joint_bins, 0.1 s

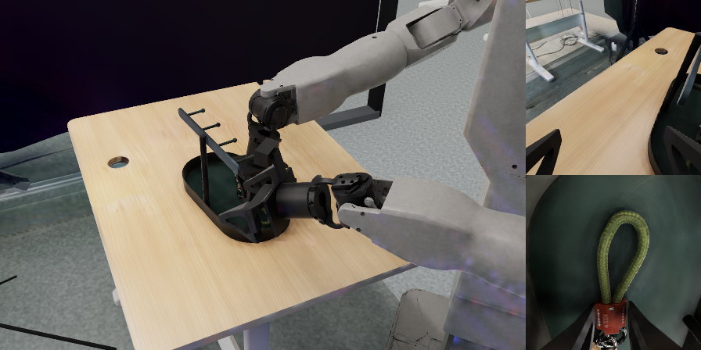R joints -39 -22 71 86 47 -1 73, 511 66 19, 11 16 -98, 53 83 19, 28. L joints -30 4 2 -125 4 25 0, 454 242 159, 94 -1 -34, -1 -100 -1, 89. Camera 131 862 729, 33 -73 -59, -91 -41 0

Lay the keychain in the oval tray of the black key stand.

128 128 128 129 128 128 127 120 128 128 128 128 128 128 128 253
